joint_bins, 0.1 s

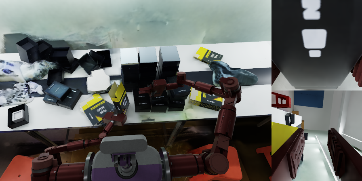R joints 10 62 -36 -73 38 -69 -37, 489 -105 317, -18 98 10, -9 -12 99, 26. L joints 56 69 -9 -111 25 64 -86, 493 51 63, 84 -39 -39, -33 -92 22, 58. Camera -121 -29 1202, 57 -4 -82, -7 -100 0

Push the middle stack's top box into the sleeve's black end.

128 128 128 128 128 128 128 73 129 130 135 134 143 131 129 153
